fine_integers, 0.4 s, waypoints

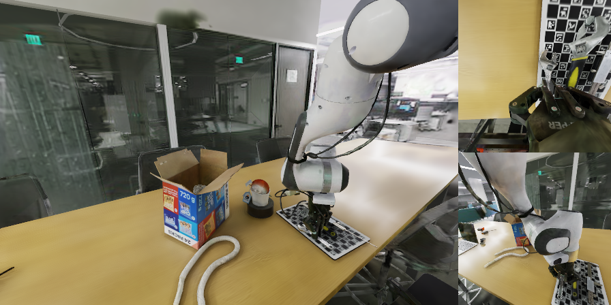R 460 -90 22, -4 1 -100, 6 -100 -1, 15. Camera 65 431 531, 88 -38 -29, -41 -91 -3
46008,-9042,2157,-31326,-876,694,1544

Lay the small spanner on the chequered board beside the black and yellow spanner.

47223,-9287,2058,-31322,-857,205,5
